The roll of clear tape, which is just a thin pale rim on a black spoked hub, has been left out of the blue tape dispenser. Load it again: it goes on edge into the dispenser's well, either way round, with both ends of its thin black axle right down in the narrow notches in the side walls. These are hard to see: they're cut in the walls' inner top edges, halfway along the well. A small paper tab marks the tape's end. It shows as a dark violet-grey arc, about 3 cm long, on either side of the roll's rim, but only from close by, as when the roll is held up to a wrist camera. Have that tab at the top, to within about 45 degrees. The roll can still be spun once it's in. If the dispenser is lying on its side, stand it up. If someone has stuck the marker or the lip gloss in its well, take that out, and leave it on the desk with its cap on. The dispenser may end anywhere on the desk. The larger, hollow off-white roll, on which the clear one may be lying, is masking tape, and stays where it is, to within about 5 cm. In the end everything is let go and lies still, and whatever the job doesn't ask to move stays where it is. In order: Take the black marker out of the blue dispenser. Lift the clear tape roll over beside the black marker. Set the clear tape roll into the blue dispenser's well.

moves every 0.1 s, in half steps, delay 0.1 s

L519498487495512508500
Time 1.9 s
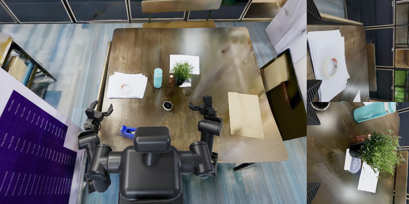C562 R584778401479559578596498527108e580771279 L415779400525525594597500475108e424774259

L538496473489524515500
L546492469489530519500e423470483
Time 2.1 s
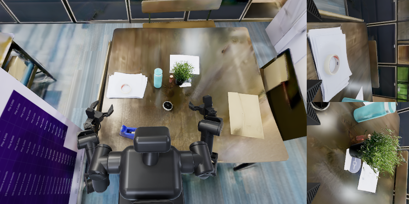C562 R584778401479559578596498527108e580771279 L418779397531530590594503467108e419772258

L546494467489530519500e421466487
L546498465487530519500
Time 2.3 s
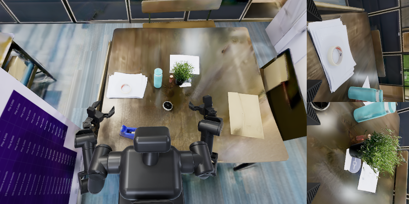C562 R584778401479559578596498527108e580771279 L422778395537534587591507459108e413770257

L548496467487530517500
L546494467487530517500
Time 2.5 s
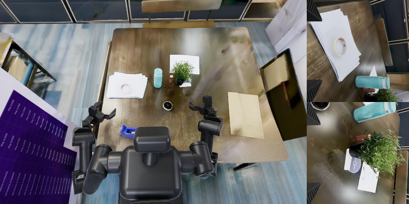C562 R584778401479559578596498527108e580771279 L428778390545542579584511446108e405766257

L546494467487530519500
L546494467489530519500
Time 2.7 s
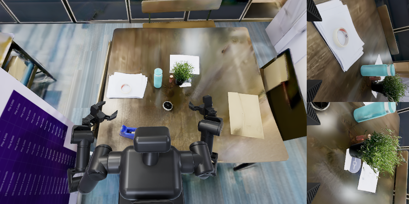C562 R584778401479559578596498527108e580771279 L432778387550549571576513437108e399763259

L546492469489530519500
L546492469489528519500
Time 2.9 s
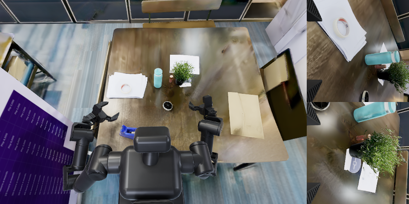C562 R584778401479559578596498527108e580771279 L437777383554556563568515428108e393760262

L546490469489528517500
L548492469489530517500
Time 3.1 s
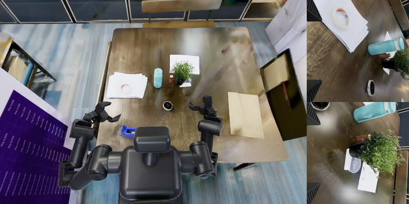C562 R584778401479559578596498527108e580771279 L442776380557561555560516421108e388756266

L546492469489530519500
L546492469489530519500
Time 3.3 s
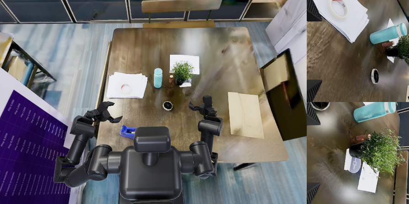C562 R584778401479559578596498527108e580771279 L445776377558566548552516416108e385753269

L546492469489530517500
L546492467489530517500
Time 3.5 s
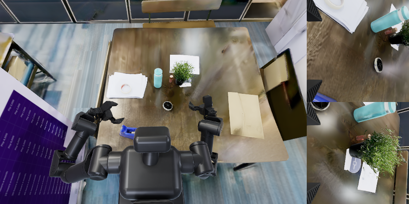C562 R584778401479559578596498527108e580771279 L451775373558573536539514409108e379747277

L546492463489530519500
L547490455489532519500
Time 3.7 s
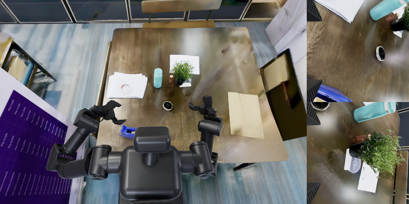C562 R584778401479559578596498527108e580771279 L456775369556578527528512405108e377742284

L549490451491532517500
L547492447493530515485
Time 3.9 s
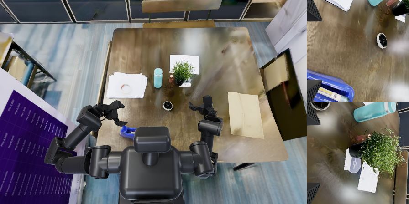C562 R584778401479559578596498527108e580771279 L461774363554582517516510402108e376738291

L544494443495528514485
L531494458497520512487
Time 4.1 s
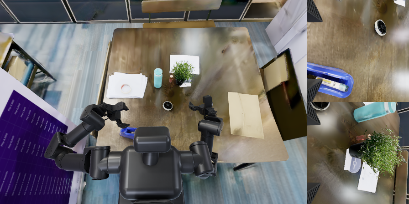C562 R584778401479559578596498527108e580771279 L465774357551585510506508400098e376736296

L529494456497520510483
L535494450495522510488
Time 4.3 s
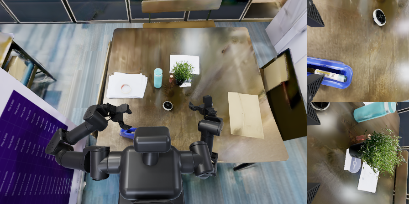C562 R584778401479559578596498527108e580771279 L467773353548587505499507400090e377735300

L535494450497520508491
L522496472498512504500
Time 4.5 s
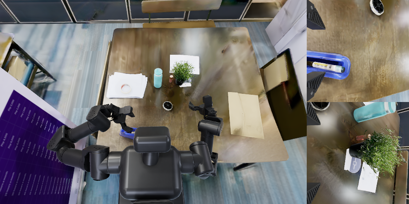C562 R584778401479559578596498527108e580771279 L471773348546589500492505400082e378735304

L516496477498510504488
L516496475498510504488
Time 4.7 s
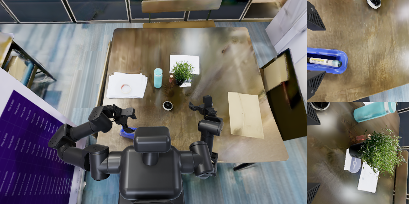C562 R584778401479559578596498527108e580771279 L472772346544590498489504401079e379734306

L518496473498512504491
L515498479498510504500
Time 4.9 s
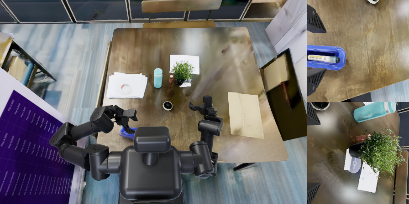C562 R584778401479559578596498527108e580771279 L474772343543590496485503401070e380734309

L513498483500508504500
L509498485500506502500
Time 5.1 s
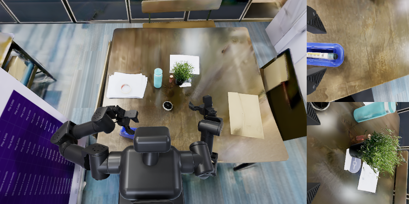C562 R584778401479559578596498527108e580771279 L475772341541591494482502402070e381734311

L509498485498506502500
L509498487
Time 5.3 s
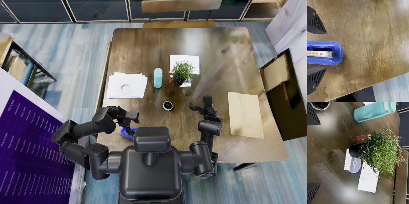C562 R584778401479559578596498527108e580771279 L476772340541591493480501402070e382733312

L509498487500504502500
L507498489
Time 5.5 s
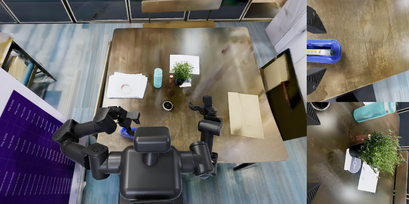C562 R584778401479559578596498527108e580771279 L477772339540591492479501402070e382733313

L504498496
hold
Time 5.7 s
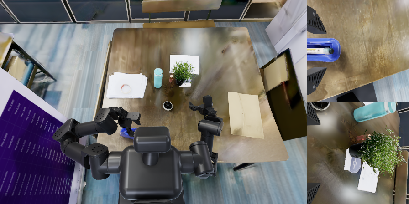C562 R584778401479559578596498527108e580771279 L477772338540592492479501402070e383733314

hold
hold
L506522498500502504471
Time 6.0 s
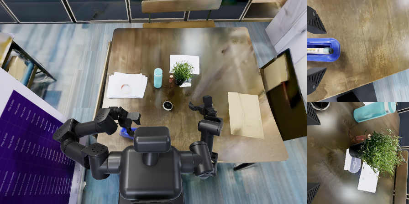C562 R584778401479559578596498527108e580771279 L477772338540592492479501402070e383733314

L510546497501502508471
L514554493501502508473
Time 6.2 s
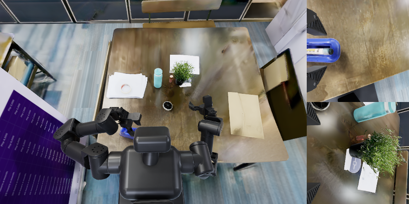C562 R584778401479559578596498527108e580771279 L478776338537593493478501403048e384734315

L516554493500502504487
L512540493498500502494
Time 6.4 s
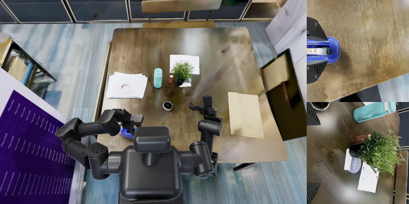C562 R584778401479559578596498527108e580771279 L480781338536593494477502403037e385735316

L508526493
L506516498
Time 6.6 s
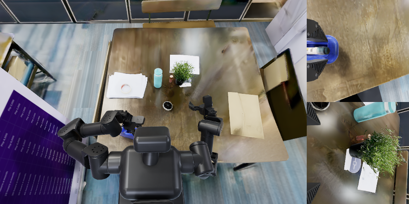C562 R584778401479559578596498527108e580771279 L481784338535593493477501403036e386736316

L504514498
L502508498500500500471
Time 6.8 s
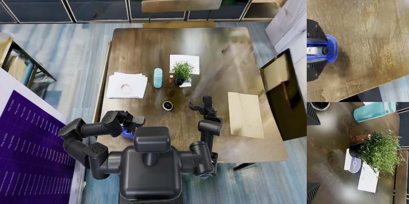C562 R584778401479559578596498527108e580771279 L481785337535593493478501403036e386737316

L500504498500502500471
L500502500500500500480
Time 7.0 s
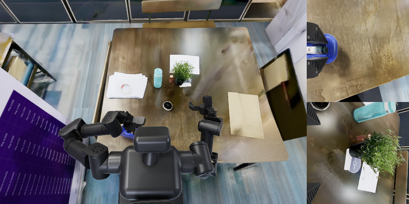C562 R584778401479559578596498527108e580771279 L481785336535593492477500403018e386737316

L500500500500500500490
L500500500500500500490
